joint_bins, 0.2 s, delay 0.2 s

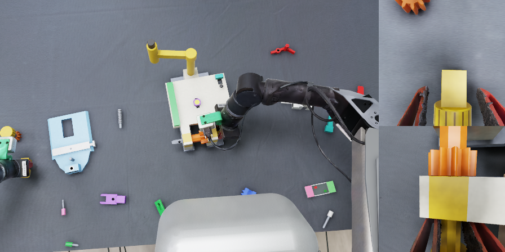R joints 23 156 -83 -2 -73 -23, 398 -69 71, -21 28 -94, 98 9 -19, 18. L joints -10 100 -78 23 44 -29, 366 537 35, 29 -2 -96, -7 -100 0, 48. Camera 169 47 1035, 26 -3 -97, -10 -99 0

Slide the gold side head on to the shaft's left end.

128 128 128 128 128 128 41 129 129 127 129 127 127 121
